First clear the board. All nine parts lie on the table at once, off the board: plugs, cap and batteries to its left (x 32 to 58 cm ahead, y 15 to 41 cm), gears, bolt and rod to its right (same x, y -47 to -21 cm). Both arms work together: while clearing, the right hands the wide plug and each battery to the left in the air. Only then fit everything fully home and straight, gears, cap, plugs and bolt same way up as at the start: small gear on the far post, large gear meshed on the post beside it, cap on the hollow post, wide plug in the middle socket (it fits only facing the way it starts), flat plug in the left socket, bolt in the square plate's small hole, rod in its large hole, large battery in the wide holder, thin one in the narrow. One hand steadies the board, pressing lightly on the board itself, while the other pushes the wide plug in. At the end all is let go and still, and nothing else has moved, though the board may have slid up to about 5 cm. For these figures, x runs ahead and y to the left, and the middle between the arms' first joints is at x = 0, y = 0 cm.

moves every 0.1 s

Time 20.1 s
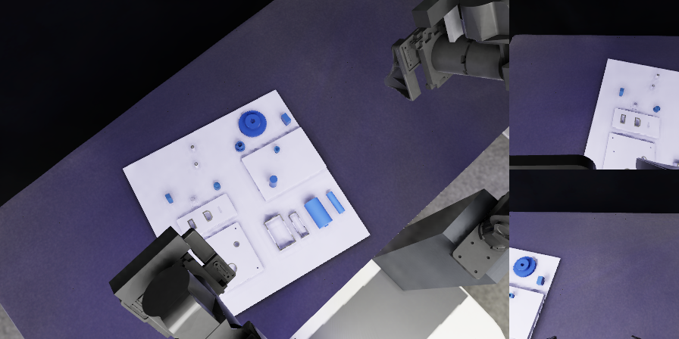C573 R562665349449568553573501568073 L470665262449568552571499570074

R475514494498495497470 L494517517496504497463
R451527488496490493470 L487534535491509494463
R429540483494486490482 L482550550487513492477
R425547484492486489500 L482559556486515491500
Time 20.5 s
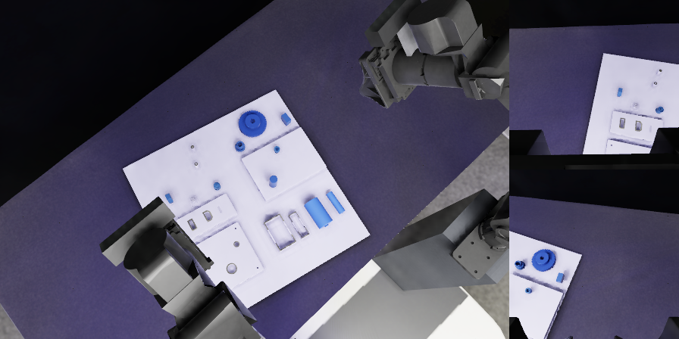C573 R546673344448574542563500578043 L465676272457576548575501566035

R429546487493488489500 L485557555487516491508
R429541489495488490500 L484550555488517492500
R428539487495487491500 L484548556489517492500
R428541484494486490500 L487552553487518491500
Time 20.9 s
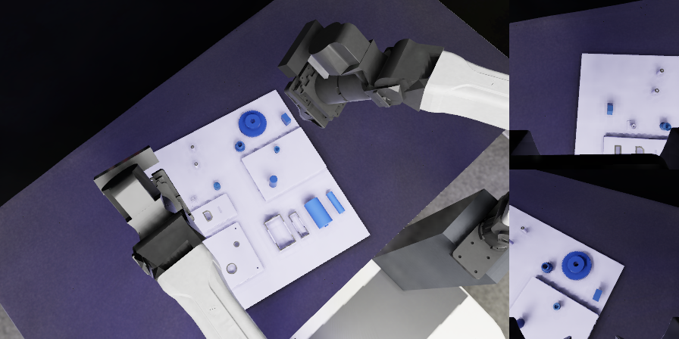C573 R521685340450581530550499587044 L457691291469584544584502554038

R432545482493486488500 L495548538489514492500
R436549480492485486500 L501543525491509493500
R451546480493488487500 L508528508493506494500
R465541480494492489500 L507515502495504496500
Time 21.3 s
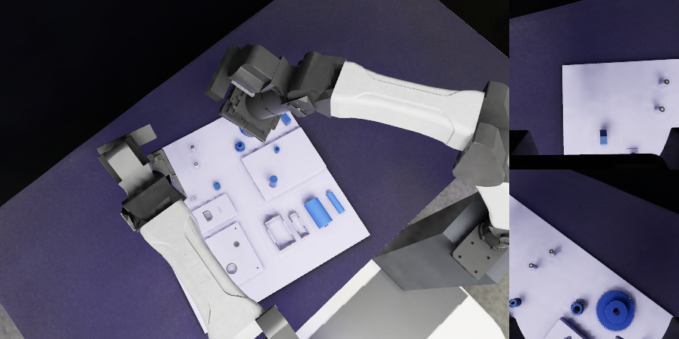C573 R496697336452585521538499592044 L454702300476588541588502548038

R489529484495495490500 L507509499497503497500
R502519490496498492500 L508509498497503497500
R509514493497499493500 L508511497497502496500
R509513495497499494500 L508511497497502496500
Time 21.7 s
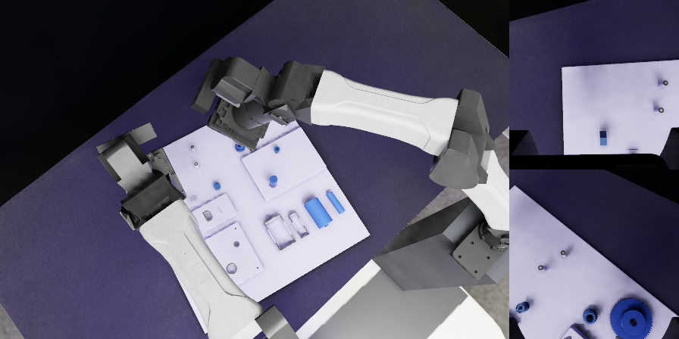C573 R493700333454587518536499593044 L454701301477588541588501547038

R508513496497499495500 L508510497497502497500
R507512497497499495500 L506510497497502497500
R505512496498499496500 L505508498497501498500
R504510497498499497500 L503507498
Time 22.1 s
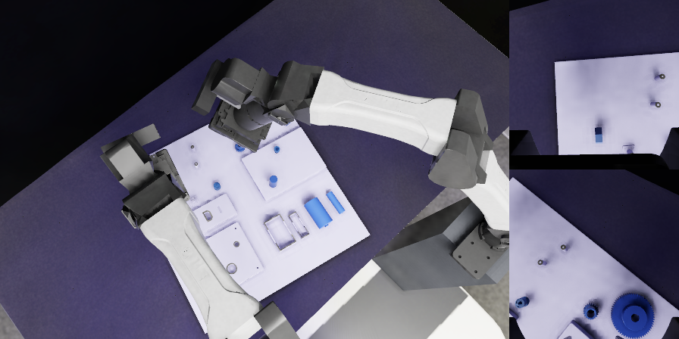C573 R494701332457588517536500593044 L456704300480590540589500545038

R502508498 L501503499
R502505499
R501504499 L498498500
R501503500 L498498500
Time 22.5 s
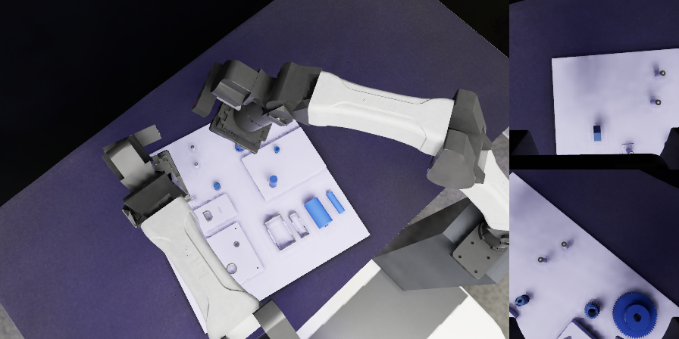C573 R494702332457589516535500594044 L456704300480590539589500545038

R501503500 L498498500
R501503500 L498498500
R501503500 L499498500
R501502500 L498498500
L498498500
L499498500
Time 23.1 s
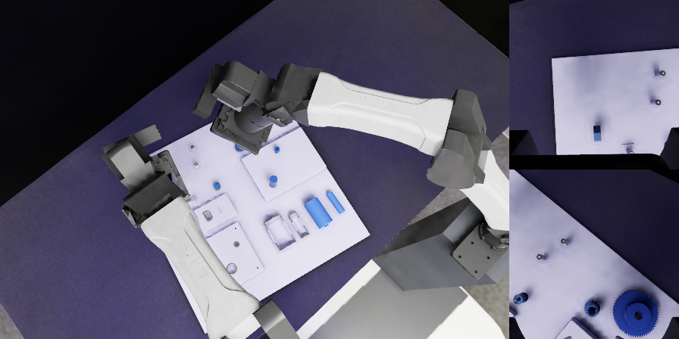C573 R495703332458590515535500594044 L456704300480590539589500545038

R498499501 L499498500
R498499501 L498498500
R498498501 L499498500
R498498501 L499498500
R498498501 L499498501
R498498501
R498499501 L499498501
R494509502 L498508504501498500500
R491519503 L496518508501497500500
R489526503 L495526511501496500500
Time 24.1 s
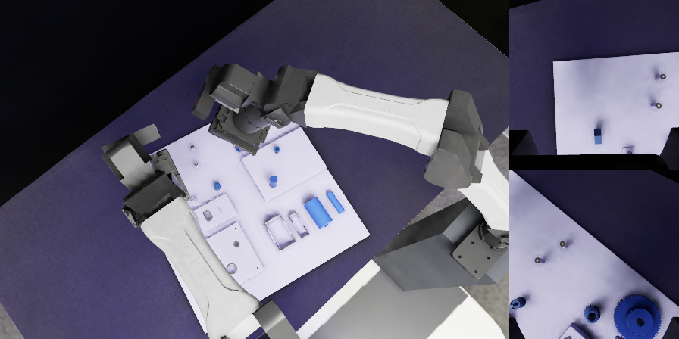C573 R493706332458589516535500594044 L455704301479589540589500546038

R489529502 L495534511500495500500
R492524501 L498535508499496499500
R493518502 L500532506498498499500
R496510501 L500524504
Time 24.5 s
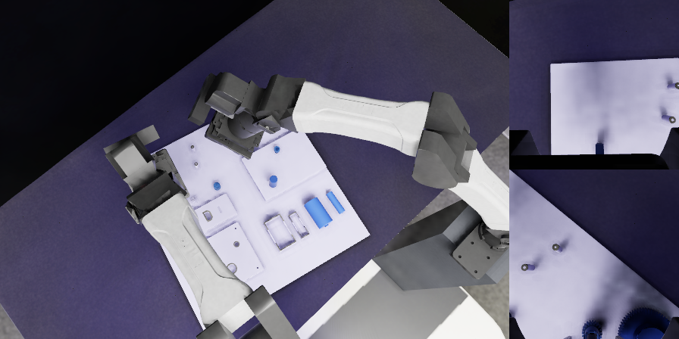C573 R491713333458589515535500594044 L454711303478589539588500548038

R497507501 L500518503
R499505500 L501515502
R500505499 L502513501
R501505498 L502513500
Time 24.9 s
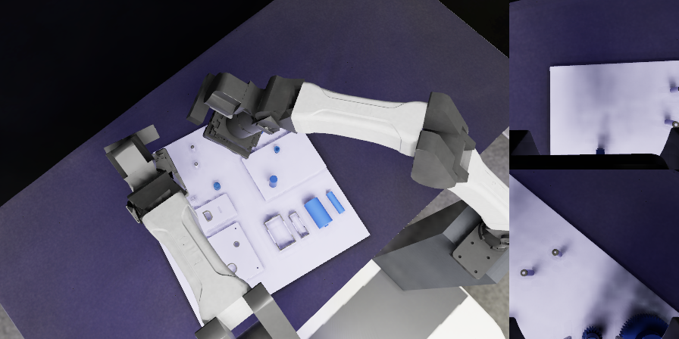C573 R490714333457589516535500594044 L453712304477589540588501548038

R502505498 L503514500
R502504499 L503514499
R502504499 L503513499
R503504499 L503509498
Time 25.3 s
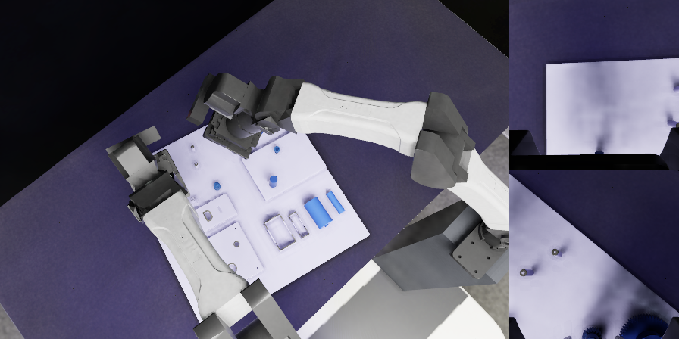C573 R490714333457589516535500594044 L454715304478589539587501548038

R502504499 L502504499
R502502499
hold
hold
hold
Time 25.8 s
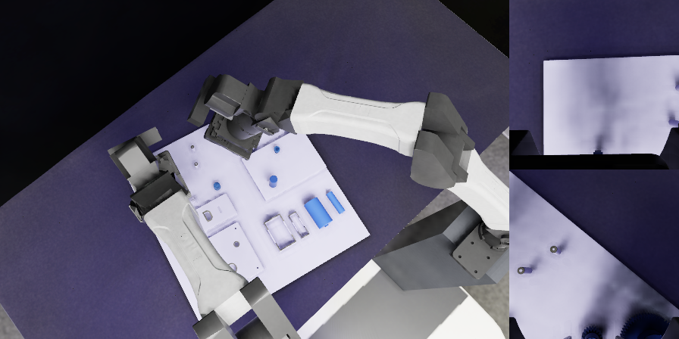C573 R490715333458589516535500594044 L454716304478590538587500549038

R500499500500500500460 L500499500501500500462
R500499500500500500460 L500499500501500500462
R500499500500500500471 L500499500501500500477
R500499500500500500488 L499497501501500500493
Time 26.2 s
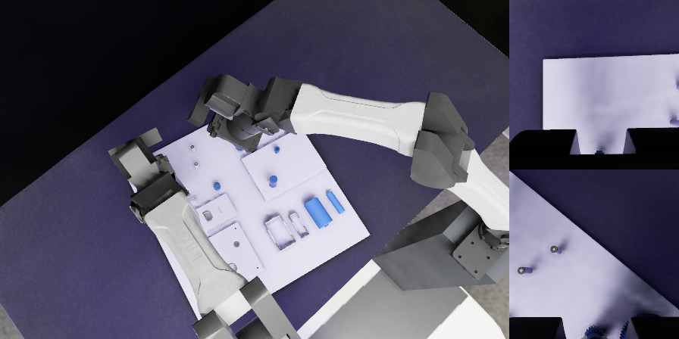C573 R490715333458589515535500594013 L454716304478590538587500549007

R500499500500500500488 L499497501501500500493
R500499500500500500488 L499497500501500500493
R501477500 L498478499
R501455500 L497459498
R501452501 L479454481500488500493
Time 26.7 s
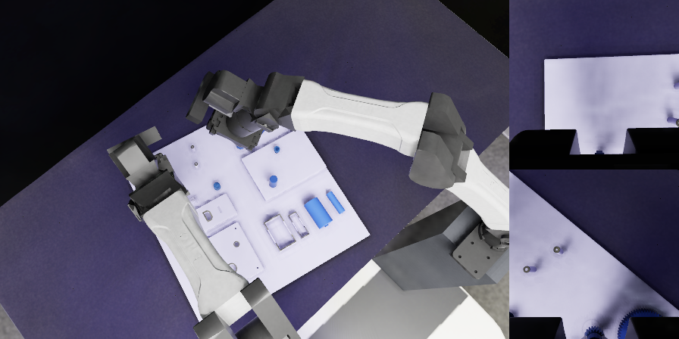C573 R491712333459590515535500594013 L454715303479590537587500549007

R501459501 L460456465501477501493
R528481516499513498490 L445470445500479500493
R551494531498526495490 L435482431498484500493
R568494549498536497490 L444500440498492500493
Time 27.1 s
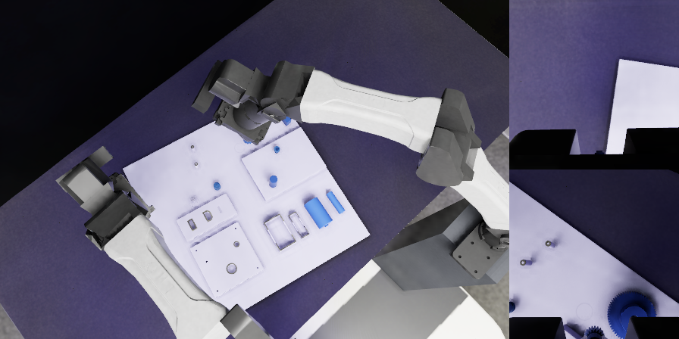C573 R498708336464592517545501589013 L437707289471590533575500567007

R567480566502543503490 L459513457
R560470572506532508490 L481522481500504501493
R553468569508519510490 L498530500501507500493
R551473563507507509490 L504529506501507499493
